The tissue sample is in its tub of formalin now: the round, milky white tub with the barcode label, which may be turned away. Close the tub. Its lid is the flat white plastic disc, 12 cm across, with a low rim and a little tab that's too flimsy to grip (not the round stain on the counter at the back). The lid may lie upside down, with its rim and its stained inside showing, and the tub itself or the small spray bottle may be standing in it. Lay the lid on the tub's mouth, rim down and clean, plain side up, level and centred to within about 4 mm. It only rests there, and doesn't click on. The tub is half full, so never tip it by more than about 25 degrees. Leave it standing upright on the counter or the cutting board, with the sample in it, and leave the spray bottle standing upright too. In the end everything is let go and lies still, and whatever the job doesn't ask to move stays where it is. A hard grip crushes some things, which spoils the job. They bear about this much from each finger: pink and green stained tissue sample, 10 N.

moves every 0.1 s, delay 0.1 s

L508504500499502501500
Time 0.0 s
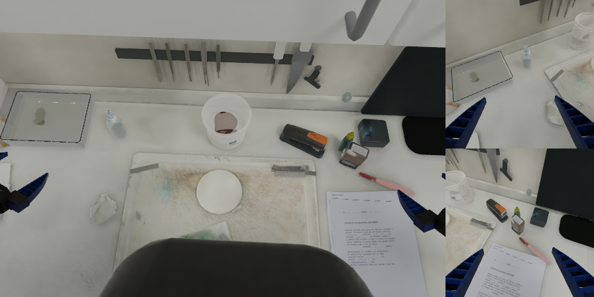C565 R600668308472561575594501534102e605612191 L393668320534558574590503456102e397652215

L516507501498504501500
L535516501496508503500e495494492
L550522502495511505500e492492492
L558528499494513505500
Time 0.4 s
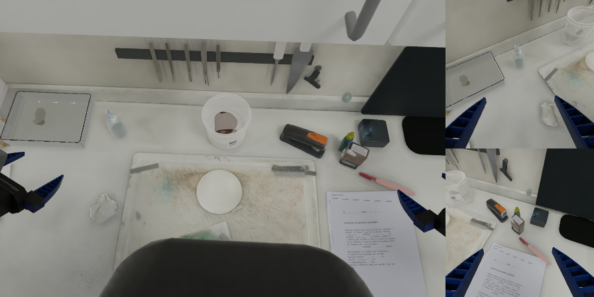C565 R600668308472561575594501534102e605612191 L408676320539564566584505445102e396652215

L560528500494514505500
L561526502494514505500e494499514
L562525502494514505500e491498519
L561527501494515506500
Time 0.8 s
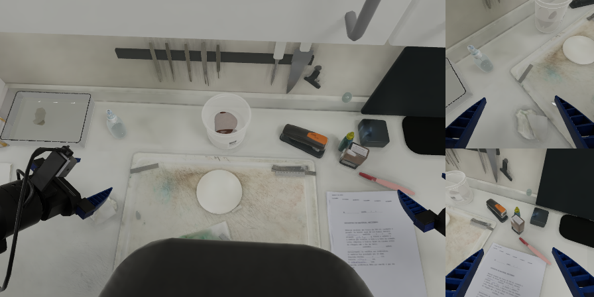C565 R600668308472561575594501534102e605612191 L430686319544572554573506432102e396652220

L562526502495515505500
L561525502495514504500
L561526502494514504500e505503540
L561525502494514505500e506501545
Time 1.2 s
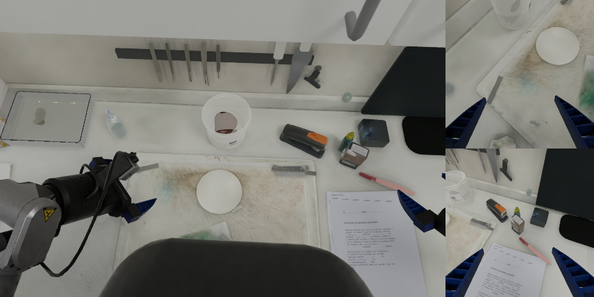C565 R600668308472561575594501534102e605612191 L455697319549579538558504418102e400655233

L560526501494514506500
L559524502495514505500
L557523503495513505500
L541517502496509504500e516496535
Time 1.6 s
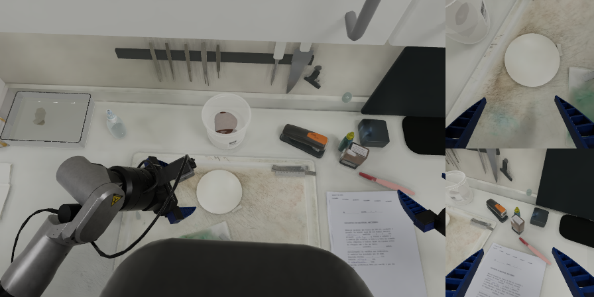C565 R600668308472561575594501534102e605612191 L480709319547586521540501408102e407656250

L528510501498506502500e506492526
L510505501499503502500
L503501500
hold
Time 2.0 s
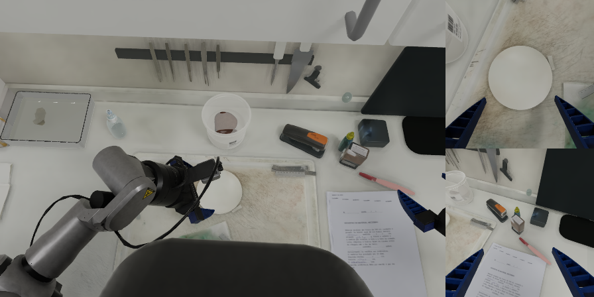C565 R600668308472561575594501534102e605612191 L485710319546587518536501407102e411655257

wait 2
L499505499
L498508499
L498510498500501500500
L498509498e493496501
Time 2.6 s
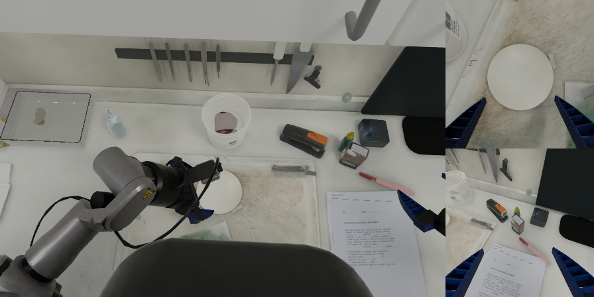C565 R600668308472561575594501534102e605612191 L484713319546587518535501406102e410655256

L498508498e492495502
L496507500
L498505500
L499505500
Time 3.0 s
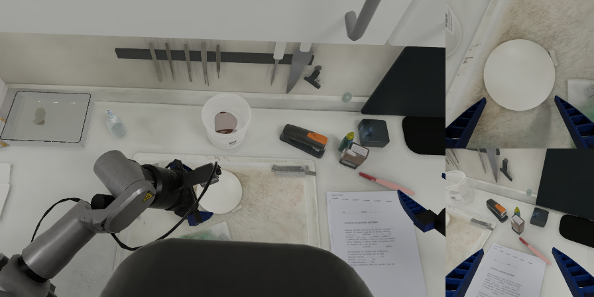C565 R600668308472561575594501534102e605612191 L484716318547587518535501406102e409654257

L499506500
L500506500
L501505499
L501505499
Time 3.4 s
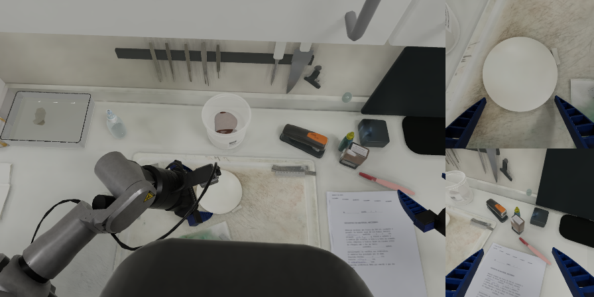C565 R600668308472561575594501534102e605612191 L484717318547587518535500406102e409654257

L500506500
L501504501e499498502
L503502501e499498504
L504500502
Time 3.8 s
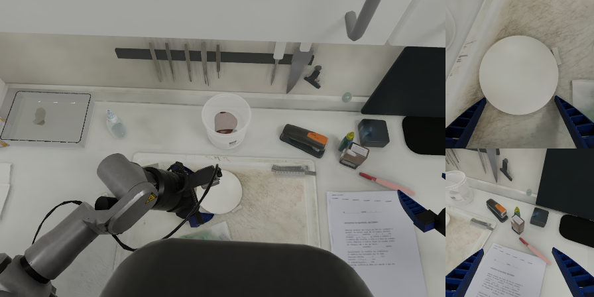C565 R600668308472561575594501534102e605612191 L485719318546587518535500406102e410654257

L504500502
L504500503
L504500503
L502500502
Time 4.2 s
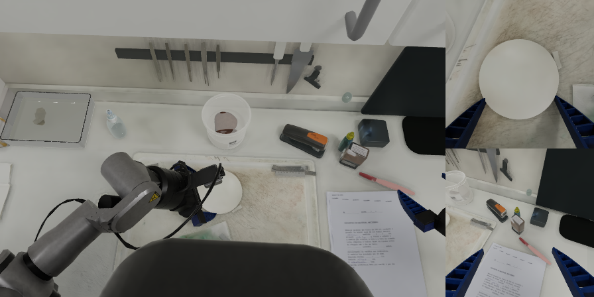C565 R600668308472561575594501534102e605612191 L486719319546587518535500406102e411654258

hold
L500500501501500500492
L500500501501500500492
L500500500500500500493
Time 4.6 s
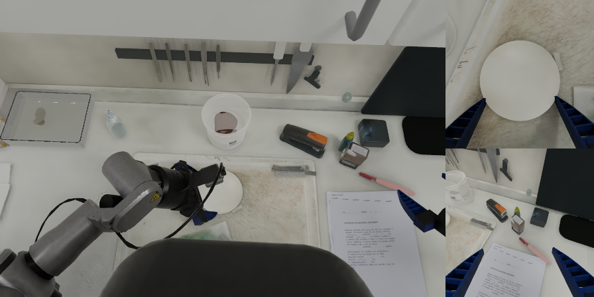C565 R600668308472561575594501534102e605612191 L487719320547587518535501406101e411654258

L500500499500500500494
L500500499500500500494
L500500500500500500504
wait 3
L499496500
L499491500
L500479503
L501470504
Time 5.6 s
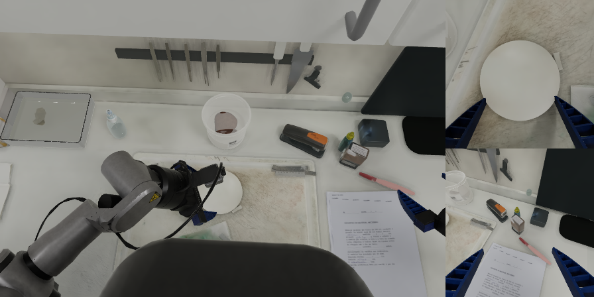C565 R600668308472561575594501534102e605612191 L486714319546587518535500406100e410653260

L501465509
L501464511501499499500
L501462513501498499500e491482521
L502462513501498500500e490477524
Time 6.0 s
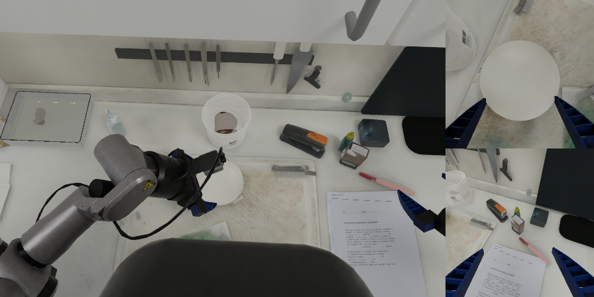C565 R600668308472561575594501534102e605612191 L487701322547586518538499407100e409649265

L501464514501499501500
L502464513501499500500
L502464517501498500500
L502466520501498500500e496471525
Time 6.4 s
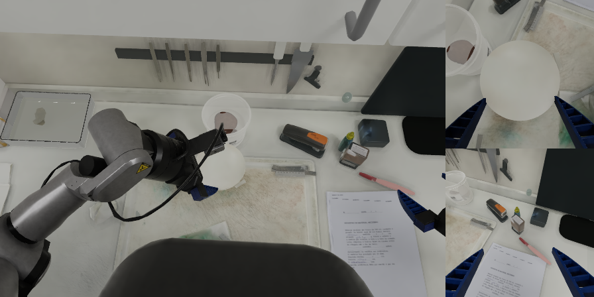C565 R600668308472561575594501534102e605612191 L487687328545587520540500408100e408641274

L503474527501498499500e497469526
L500482533501498500500
L502494534500498500500
L504501536500498500500
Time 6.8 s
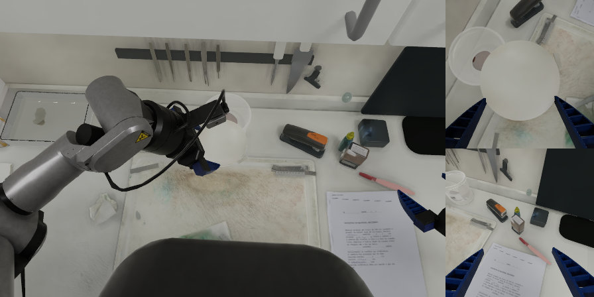C565 R600668308472561575594501534102e605612191 L488680342545587522543501410100e411632283

L504507533500498500500e514485516
L505510531500498500500e514485515
L501509522
L502505513
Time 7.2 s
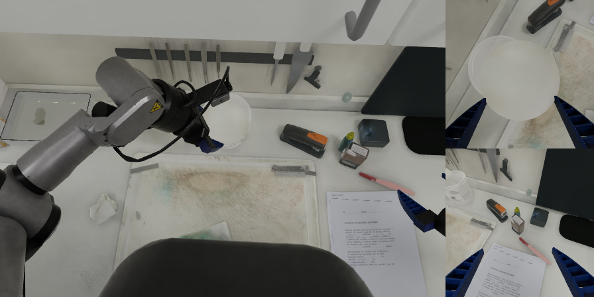C565 R600668308472561575594501534102e605612191 L490684352544587523545501411100e416629287

L502501506
L502499502
L502499500
hold
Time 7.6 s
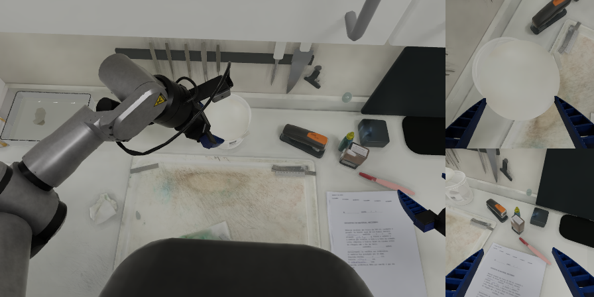C565 R600668308472561575594501534102e605612191 L490684354544587523545501411100e419628288

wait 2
L502500504
L502501507
L502502515
L502503521
L502506518
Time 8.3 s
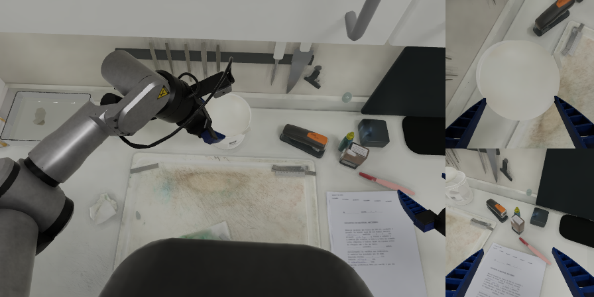C565 R600668308472561575594501534102e605612191 L491686360544587523545501410100e423627290

L501509513
L500511506
L500510502
L501507500
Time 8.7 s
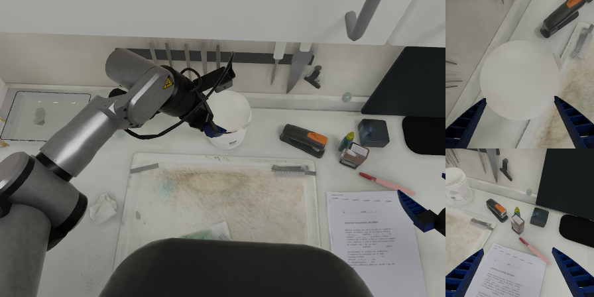C565 R600668308472561575594501534102e605612191 L492689362544587523545501411100e427626291

L500505499
L499502500
L499502500
hold
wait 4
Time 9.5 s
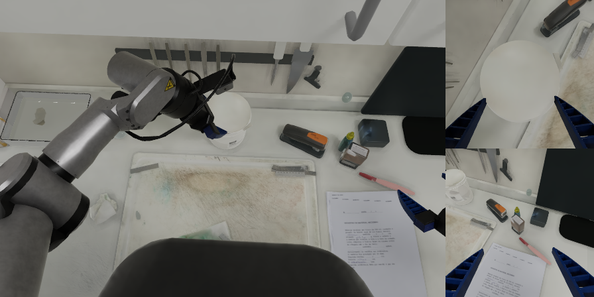C565 R600668308472561575594501534102e605612191 L492690362544587523545501411100e427627291

L498501499
L497502499
L497502500
L497502501
L498501500
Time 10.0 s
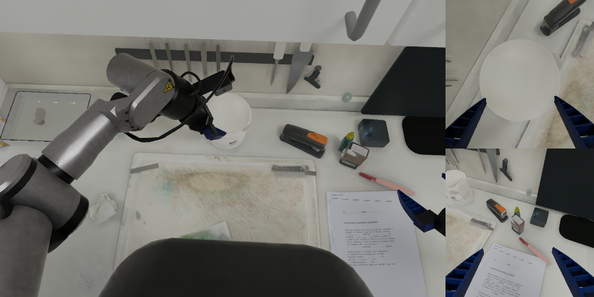C565 R600668308472561575594501534102e605612191 L491691362544587523545501411100e427627290

hold
hold
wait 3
L499500500500499500514
hold
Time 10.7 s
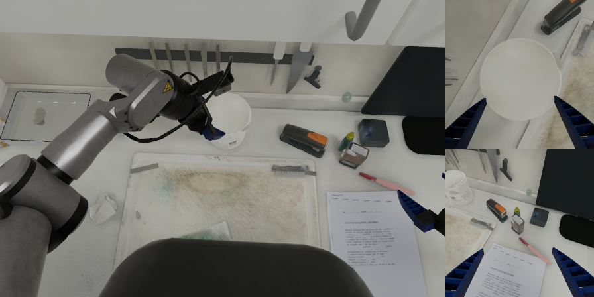C565 R600668308472561575594501534102e605612191 L491691362544587523545500411100e427627290

hold
hold
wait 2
L496499498
L492498496
